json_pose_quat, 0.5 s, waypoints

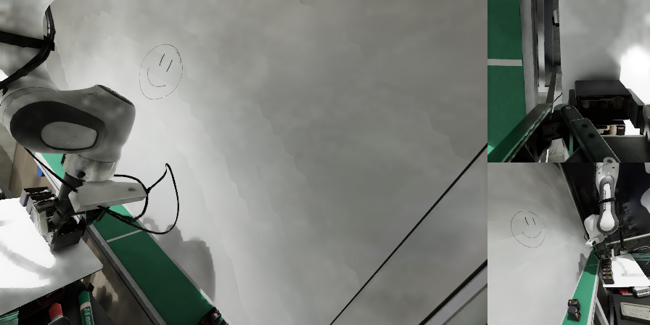R 330 -34 79, -4 -2 -100, -100 1 4, 50. Camera 92 -425 511, 91 34 -23, 41 -79 45
{"arm": {"position": [0.330, -0.034, 0.079], "rotation": [0.019, 0.702, -0.711, -0.008], "gripper": 0.050}}

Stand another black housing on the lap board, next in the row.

{"arm": {"position": [0.333, -0.034, 0.081], "rotation": [0.011, 0.708, -0.706, -0.008], "gripper": 0.010}}
